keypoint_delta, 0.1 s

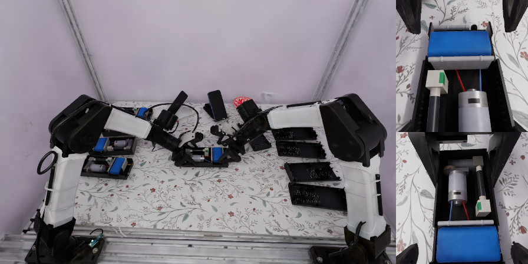R 81 585 537, -71 70 1, 4 2 100, 94. L -20 620 541, 78 62 -4, -5 0 -100, 85. Camera 643, -1 67 74, 100 1 0

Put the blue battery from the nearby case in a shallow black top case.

R492504501497501504498496504 L495519492491509509486518482
